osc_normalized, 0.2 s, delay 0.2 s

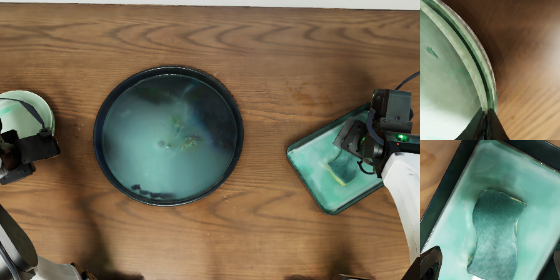R 317 -319 114, 36 -21 -91, -50 -86 0, 84. L 294 441 48, 27 14 -95, -87 -40 -30, 3. Camera 29 16 901, 35 0 -94, 2 -100 1

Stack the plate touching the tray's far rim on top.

[0.025, -0.059, -0.004, 0.030, 0.027, 0.131, 0.11, 0.000, 0.000, 0.000, 0.000, 0.000, 0.000, 0.46]
